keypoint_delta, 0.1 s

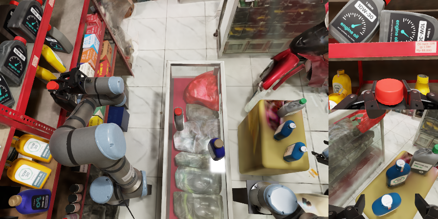R 684 1192 205, -39 77 51, 80 1 60, 88. L -589 826 438, -100 1 4, 4 0 100, 47. Camera 1246, -9 93 35, 100 10 0

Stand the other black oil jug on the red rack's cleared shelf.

R500500500504501503496500497 L492501500499499459503499539
